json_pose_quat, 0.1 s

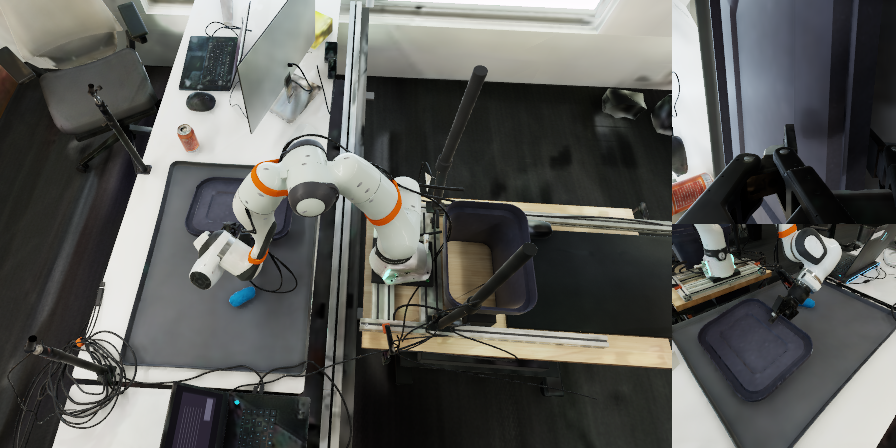R 557 -59 60, -7 -77 -63, -1 63 -77, 47. Camera 162 598 1485, 2 -45 -89, -100 -7 1
{"arm": {"position": [0.557, -0.059, 0.060], "rotation": [0.032, -0.009, -0.903, 0.429], "gripper": 0.047}}

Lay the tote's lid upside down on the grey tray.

{"arm": {"position": [0.566, -0.034, 0.040], "rotation": [0.031, -0.012, -0.905, 0.424]}}
